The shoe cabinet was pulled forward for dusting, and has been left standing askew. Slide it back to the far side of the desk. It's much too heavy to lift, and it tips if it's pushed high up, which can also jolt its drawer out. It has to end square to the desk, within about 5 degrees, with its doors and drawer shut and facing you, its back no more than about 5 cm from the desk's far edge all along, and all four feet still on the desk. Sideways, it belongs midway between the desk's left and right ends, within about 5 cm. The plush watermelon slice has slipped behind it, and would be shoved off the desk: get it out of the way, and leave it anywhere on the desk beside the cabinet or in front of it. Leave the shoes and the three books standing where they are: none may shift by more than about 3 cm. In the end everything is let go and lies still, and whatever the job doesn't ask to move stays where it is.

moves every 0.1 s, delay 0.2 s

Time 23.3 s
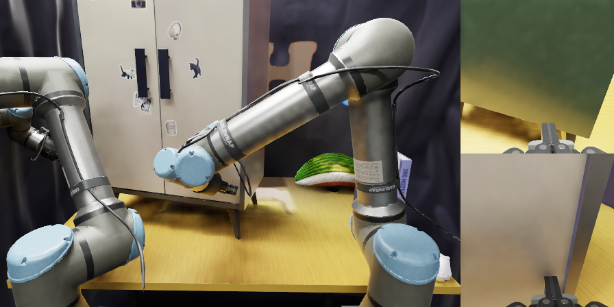C516 R505599486550551570581500442000 L371599537586550505506500400001

hold
R499500499
R495502497
R495502497
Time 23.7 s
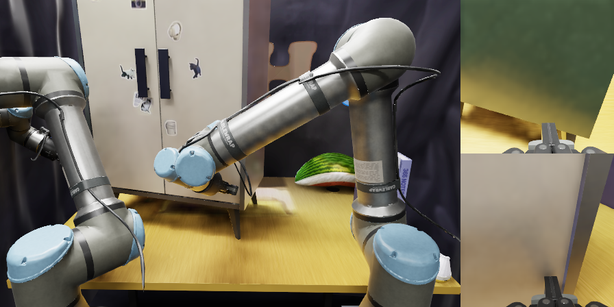C516 R505599486551550570581500442000 L371599537586550505506500400001

R496502497
hold
hold
hold
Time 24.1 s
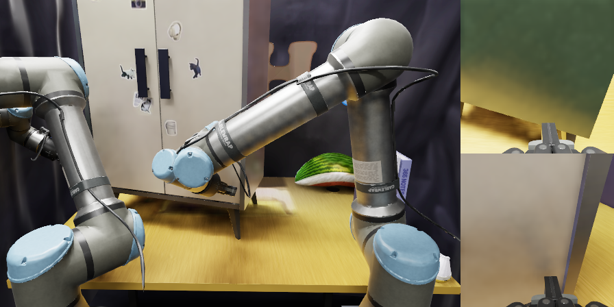C516 R504599485551550570581500441000 L371599537586550505506500400001

hold
R500501502
R500502504
R500502504
R501501502
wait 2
R501499501
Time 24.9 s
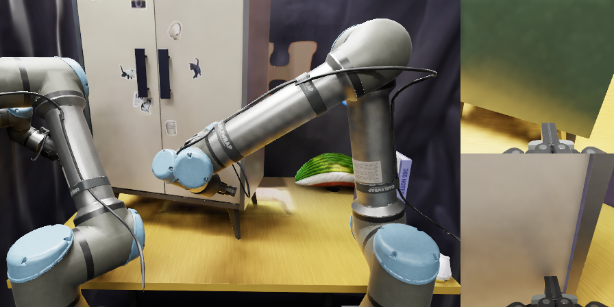C516 R504600486551550570581500442000 L371599537586550505506500400001

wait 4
R501500501
hold
R501499501
hold
hold
hold
R501499501
R502499502
R502499502
R502499502
R502499502
R502499502
R502499502
R502499502
R502498502
R502498503
R503498503
R500500500
R500500500
R496503496
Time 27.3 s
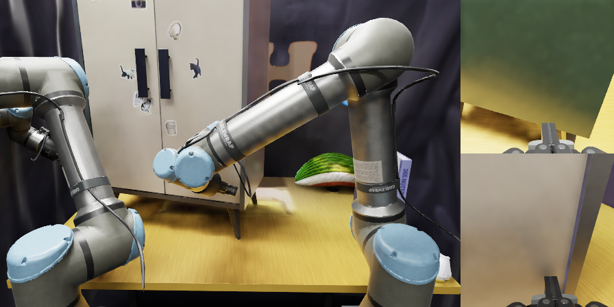C516 R505599487550551570581500442000 L371599537586550505506500400001

R496503497
R496502498
hold
hold
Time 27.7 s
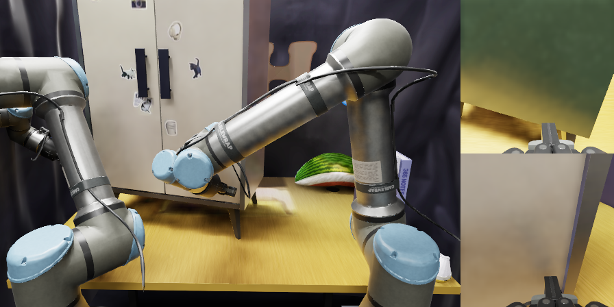C516 R504600486551550570581500442000 L371599537586550505506500400001

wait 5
L503498506494495498500
L506496513488490497500
L511493525478482494500
L514492532473477492500
L516491537468473490500
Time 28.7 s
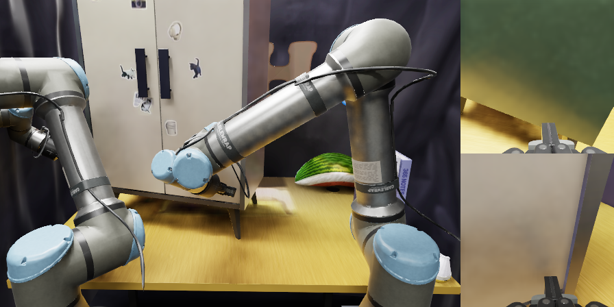C516 R504600486551550570581500441000 L372598540587548508514490401001

L516491538468472490500
L516491537468473490500
L516491536469474491500
L516491535470475490500
